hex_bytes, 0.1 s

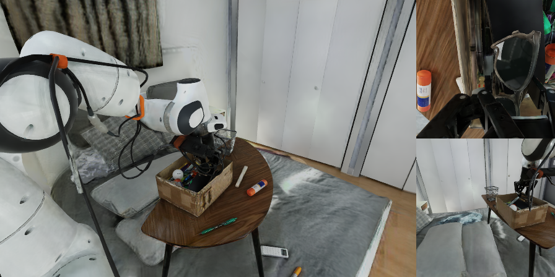R -18 475 700, 12 98 14, -81 2 59, 47. Camera 590, -2 45 89, 100 5 0

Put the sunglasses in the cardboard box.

8127FF81E8017F87F9EA8
